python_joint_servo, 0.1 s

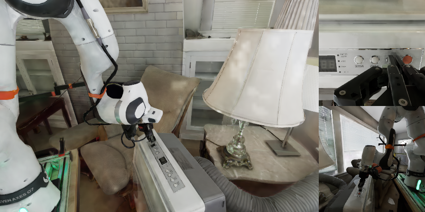R joints 9 18 0 -148 -36 179 45, 463 116 270, 21 1 -98, 1 100 1, 2. Camera 260 -464 804, 35 82 -46, 91 -40 -2
arm.servo_j([0.153, 0.319, -0.008, -2.577, -0.634, 3.116, 0.786])
arm.gripper.move(0.002)

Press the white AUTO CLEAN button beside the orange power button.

arm.servo_j([-0.048, 0.110, 0.242, -2.658, -0.381, 2.976, 0.560])
arm.gripper.move(0.043)
